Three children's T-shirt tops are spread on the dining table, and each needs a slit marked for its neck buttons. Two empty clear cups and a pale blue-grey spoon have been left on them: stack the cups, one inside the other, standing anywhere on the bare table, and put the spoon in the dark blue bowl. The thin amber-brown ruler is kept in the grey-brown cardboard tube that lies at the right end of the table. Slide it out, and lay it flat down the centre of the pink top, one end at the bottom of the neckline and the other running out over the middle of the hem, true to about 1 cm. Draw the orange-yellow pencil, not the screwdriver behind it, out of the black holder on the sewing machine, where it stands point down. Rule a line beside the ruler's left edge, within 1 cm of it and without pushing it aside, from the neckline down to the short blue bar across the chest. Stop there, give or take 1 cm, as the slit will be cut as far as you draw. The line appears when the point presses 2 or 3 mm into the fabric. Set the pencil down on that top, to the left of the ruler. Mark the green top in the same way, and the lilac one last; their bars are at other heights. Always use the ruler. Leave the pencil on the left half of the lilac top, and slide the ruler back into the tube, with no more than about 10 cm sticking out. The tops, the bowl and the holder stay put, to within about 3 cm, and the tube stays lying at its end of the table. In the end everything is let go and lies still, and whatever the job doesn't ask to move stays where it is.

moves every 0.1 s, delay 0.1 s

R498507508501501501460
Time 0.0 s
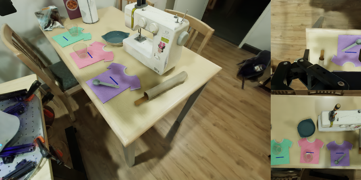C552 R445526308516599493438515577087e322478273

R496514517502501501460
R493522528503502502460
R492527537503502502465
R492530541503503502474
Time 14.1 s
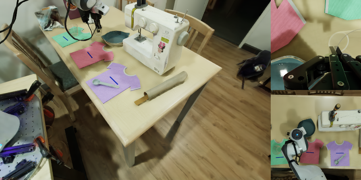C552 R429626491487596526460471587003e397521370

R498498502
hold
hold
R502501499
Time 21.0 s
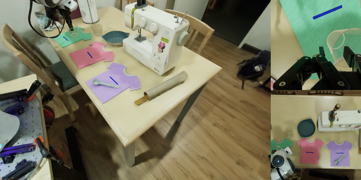C552 R382618486487595528460469587040e378501366

R500516510
R500516511
R501514510
R501512509
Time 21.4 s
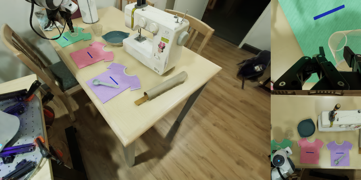C552 R382622487487595528460470587040e378503367

R501509509
R501507508
R501506508
R501506507
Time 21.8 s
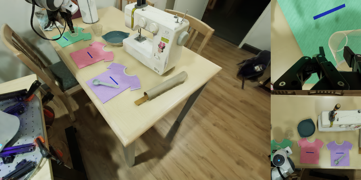C552 R382623487487595528461469587040e378504368

R500506506
R500505504
R500503503
hold
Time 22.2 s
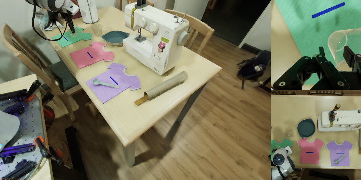C552 R382624489487595528461469587040e378506369

hold
hold
R499499498
R499499498
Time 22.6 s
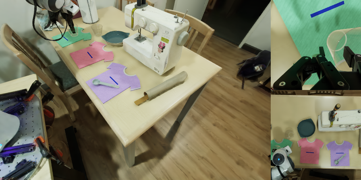C552 R382624490487595529461469586040e378507369

R499499498
R499499498
R499499498
R499499498
R499499498
R499499498
R500499498
R500499498
R500499498
R500499498
R500499498
R500499498
R500499498499500500460
R500499498499500500460
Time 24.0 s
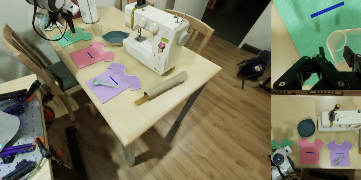C552 R382624490487595529460469586038e378507369

R500499498499500500463
R500499498499500500473
R500500498499500500482
R500500498499500500492
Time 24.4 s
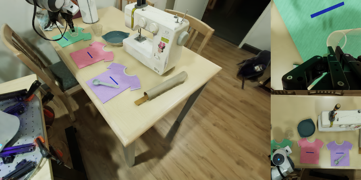C552 R382624490487595529460469586006e378506369

hold
hold
hold
hold
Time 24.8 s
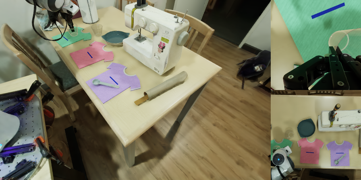C552 R382624489487595528460469586004e378506369

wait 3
R501493501
R501486501
R509473501
R517463501
R536458500
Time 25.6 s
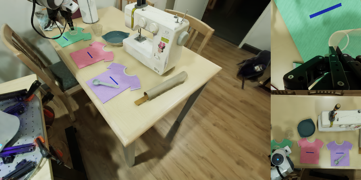C552 R382620489487595528460469586004e378504368

R551457500498501499496
R556466501
R554474504
R547483506
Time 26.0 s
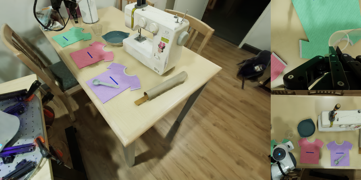C552 R396607488487596526462471588004e382499364

R545493508499498499496
R545500509
R544504512
R534508514
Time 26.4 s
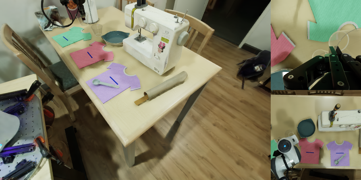C552 R409602487488596525462472588004e387499363

R530510515
R525510515500498499496
R523509515
R522507514
